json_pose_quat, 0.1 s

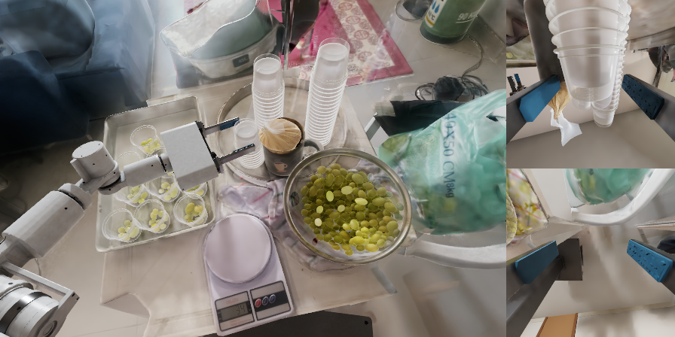R 410 -421 169, 0 1 -100, 1 -100 -1, 94. L 630 132 106, 52 -85 -10, 85 53 0, 83. Camera 254 2 631, 47 15 -87, 12 -99 -11
{"right": {"position": [0.410, -0.421, 0.169], "rotation": [0.004, -1.000, -0.004, 0.001], "gripper": 0.094}, "left": {"position": [0.630, 0.132, 0.106], "rotation": [0.587, 0.363, 0.647, -0.325], "gripper": 0.083}}

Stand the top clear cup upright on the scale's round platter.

{"right": {"rotation": [0.004, -1.000, -0.005, 0.001]}, "left": {"position": [0.631, 0.130, 0.105], "rotation": [0.591, 0.361, 0.643, -0.327], "gripper": 0.081}}
